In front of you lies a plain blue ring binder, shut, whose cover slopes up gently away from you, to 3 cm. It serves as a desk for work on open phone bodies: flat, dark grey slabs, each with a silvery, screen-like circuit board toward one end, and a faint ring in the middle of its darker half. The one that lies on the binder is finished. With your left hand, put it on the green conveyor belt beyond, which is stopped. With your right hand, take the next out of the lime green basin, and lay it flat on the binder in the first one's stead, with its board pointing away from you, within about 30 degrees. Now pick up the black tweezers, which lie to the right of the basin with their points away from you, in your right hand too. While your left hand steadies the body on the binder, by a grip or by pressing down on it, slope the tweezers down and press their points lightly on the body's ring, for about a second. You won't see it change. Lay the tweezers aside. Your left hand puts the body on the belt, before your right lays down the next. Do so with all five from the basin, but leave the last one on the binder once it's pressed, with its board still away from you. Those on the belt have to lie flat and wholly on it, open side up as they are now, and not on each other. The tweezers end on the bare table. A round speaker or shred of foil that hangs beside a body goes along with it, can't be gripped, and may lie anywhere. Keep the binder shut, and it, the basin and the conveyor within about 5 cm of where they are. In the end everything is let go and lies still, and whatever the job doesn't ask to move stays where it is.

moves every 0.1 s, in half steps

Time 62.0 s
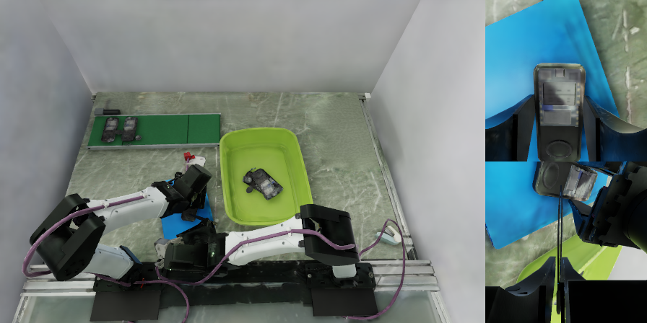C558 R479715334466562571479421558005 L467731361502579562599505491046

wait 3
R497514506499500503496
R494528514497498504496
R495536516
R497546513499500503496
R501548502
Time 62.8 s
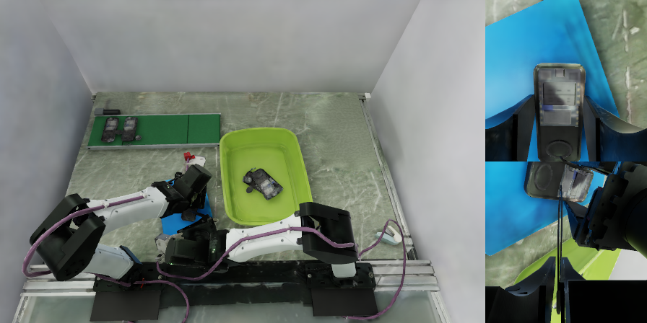C558 R478717337466560572482421558005 L467731361502579562599505491046

R500546496498498496496
R502536495
R503530494
R503526494
R502524495
R503524496
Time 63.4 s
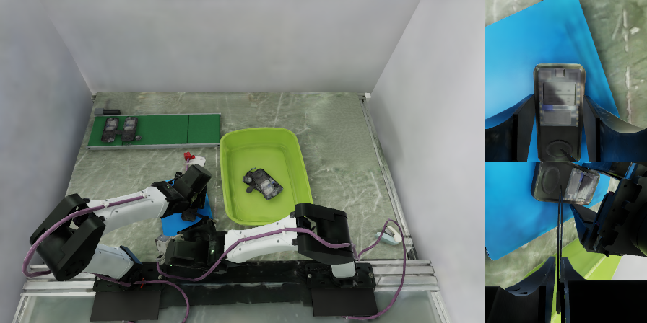C558 R478719337466561572481421558005 L467731361502579562599505491046

R504524495
R504524495
R503518496
R500512496
R500512496
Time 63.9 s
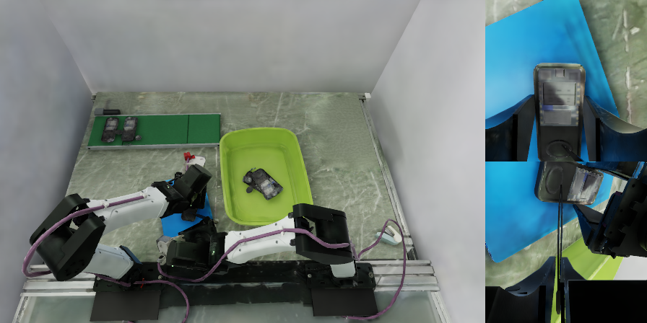C558 R478720337466560572482420558005 L467731361502579562599505491046

R501510497
R501510497
R501510497
R501510497
R517486494498502496496
R533460490500506496496
R569442460500506496496
R604424431502508495496
R633402418501504497496
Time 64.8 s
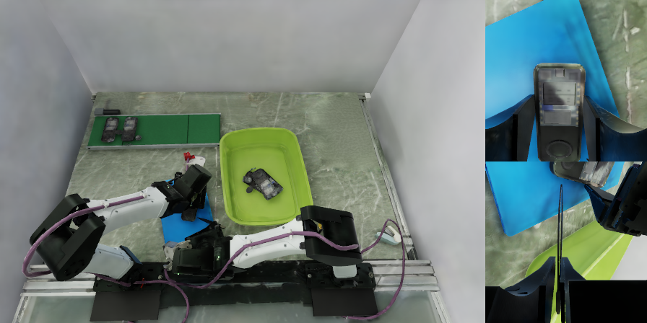C558 R486718331469563571477423559005 L467731361501579562599505491046

R645382423504504503496
R648384469498512514496
R649394506495520521496
R633424562489534531496
R615448601486542539496
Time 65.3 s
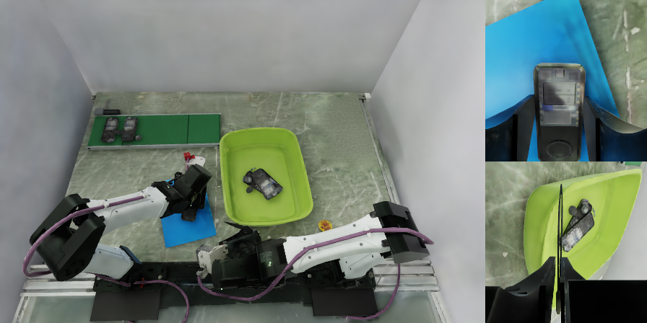C558 R510702326466564569488424564005 L467731361501579562599505491046

R605468633486552543496
R593478641489552548496
R582480638493548551496
R574480639496544554496
R571476641500544556496
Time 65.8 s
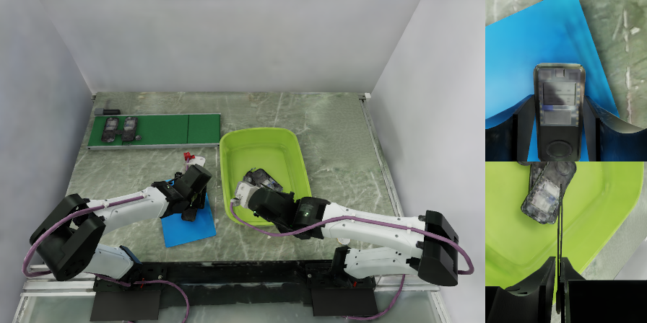C558 R533703354482564575533433566005 L467731361501579562599505491046

R568474645503544557496
R568462649509544561496
R566452655515544564496
R567450657520544561496
R569448660522544561496
